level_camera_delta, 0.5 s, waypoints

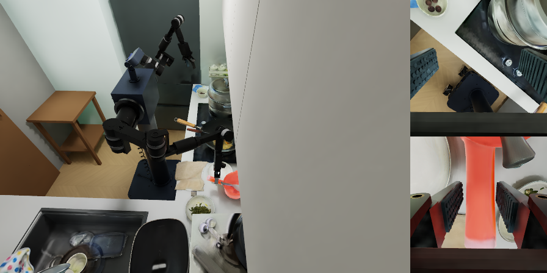R 71 1092 679, -5 94 -34, 1 -34 -94, 38. L -115 772 1561, 29 96 -4, 60 -21 -77, 84. Camera 1159, 0 72 70, 100 0 0

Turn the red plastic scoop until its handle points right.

R516494414499433500495 L500500500500500500500
